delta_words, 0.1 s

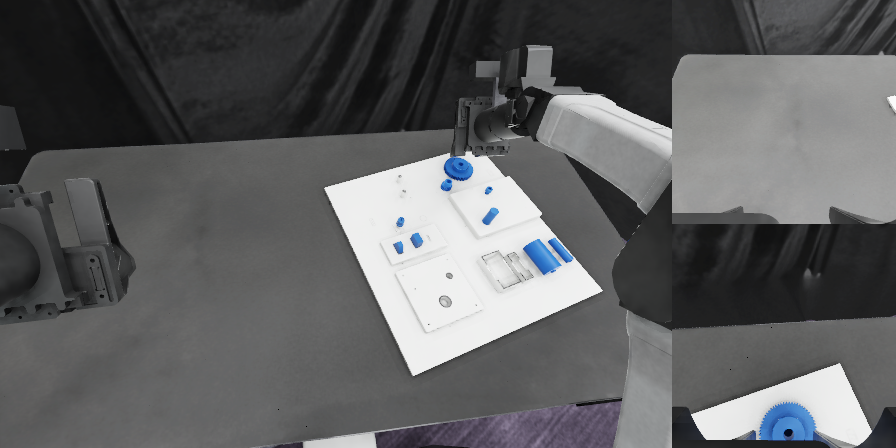R 286 474 487, -3 74 67, 100 -1 5, 50. L -233 304 135, -11 68 72, 99 1 15, 74. Camera 536, 3 84 54, 100 -4 0

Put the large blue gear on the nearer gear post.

R right 2 down 9 near 1 tipaway 0 open 1 L right 0 tipaway 0
